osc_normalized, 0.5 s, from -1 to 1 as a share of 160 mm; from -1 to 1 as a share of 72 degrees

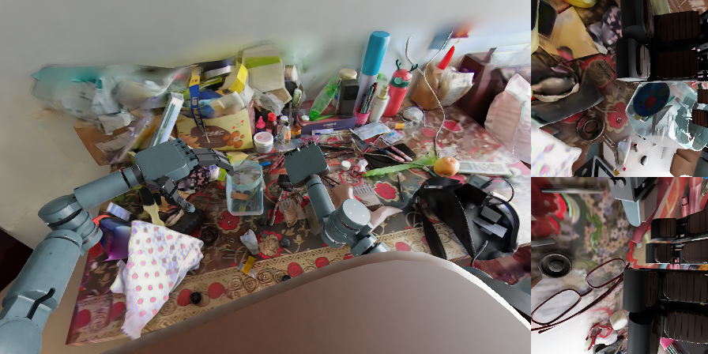R 523 -306 21, 9 -32 -94, -84 48 -25, 9, tips -72 -83 98, -71 -105 108, -46 -108 102, -14 -81 61, 5 -92 54. L 476 -5 129, -14 -12 -98, 58 -81 2, 118, tips -78 57 118, -105 187 105, -83 204 99, -12 82 61, 8 92 53. Base. Head -22 49. Camera 58 -22 627, 61 -23 -76, -35 -94 0

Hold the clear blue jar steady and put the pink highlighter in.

[-0.002, 0.007, 0.143, 0.005, -0.002, 0.000, 0.89, 0.000, 0.000, 0.000, 0.000, 0.000, 0.000, 0.000, 0.000, 0.000, 0.000, 0.000, 0.000, 0.000, 0.000, 0.000, 0.000, 0.000, 0.000, 0.000, 0.000, 0.000, -0.58, 0.000, 0.000, 0.000, 0.000, 0.000, 0.000, 0.000, 0.000, 0.000, 0.000, 0.000, 0.000, 0.000, 0.000, 0.000, 0.000, 0.000, 0.000, 0.000, 0.000]
